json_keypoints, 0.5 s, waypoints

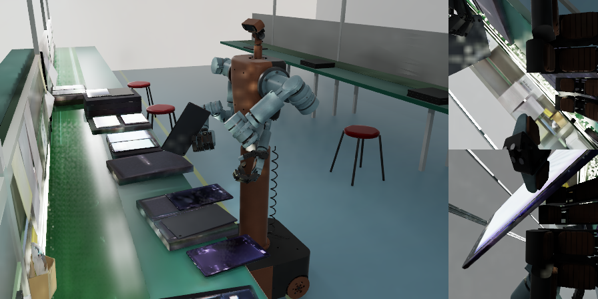R 347 22 213, 47 42 78, 10 -90 42, 7, tips -72 -81 100, -70 -102 106, -42 -97 92, -14 -82 62, 5 -92 52. L 245 311 154, 90 -30 33, 40 25 -88, 42, tips -74 77 106, -78 129 113, -55 141 112, -12 83 63, 8 92 53. Base. Camera 969 1879 858, -37 -87 -34, -92 39 0
{"right": {"points": [291.4, -28.2, 119.9, 345.9, 33.9, 207.9, 348.6, 10.0, 219.1], "thumb": [-72.4, -81.3, 100.1], "index": [-70.3, -102.5, 106.2], "middle": [-42.5, -97.3, 92.5], "ring": [-14.2, -81.8, 61.9], "little": [5.4, -91.6, 51.9]}, "left": {"points": [136.8, 346.1, 115.1, 257.0, 318.3, 126.7, 232.1, 302.8, 181.6], "thumb": [-74.1, 77.1, 105.7], "index": [-77.8, 128.9, 113.0], "middle": [-55.0, 140.8, 112.0], "ring": [-12.2, 83.3, 62.9], "little": [8.3, 91.6, 52.6]}, "base": [0.0, 0.0, 0.000]}

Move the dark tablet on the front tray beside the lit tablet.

{"right": {"points": [291.3, -28.2, 119.9, 346.2, 31.0, 209.3, 348.3, 13.0, 217.7], "thumb": [-72.1, -81.4, 99.9], "middle": [-42.4, -97.2, 92.4], "ring": [-14.2, -81.6, 61.6]}, "left": {"points": [151.8, 330.3, 7.1, 273.2, 306.1, 15.1, 249.9, 291.0, 72.1], "thumb": [-74.5, 77.6, 105.4], "index": [-78.1, 129.8, 113.3], "middle": [-54.9, 140.7, 112.0], "ring": [-12.2, 83.5, 63.3], "little": [8.3, 91.7, 52.8]}, "base": [0.1, 0.1, 0.000]}
